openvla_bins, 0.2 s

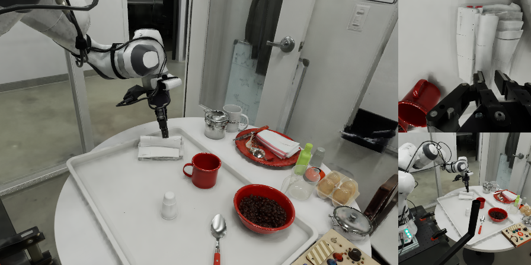R -119 3 923, 11 92 38, -13 -37 92, 21. Camera 576, 9 -85 -52

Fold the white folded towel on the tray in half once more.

128 124 132 135 129 129 60
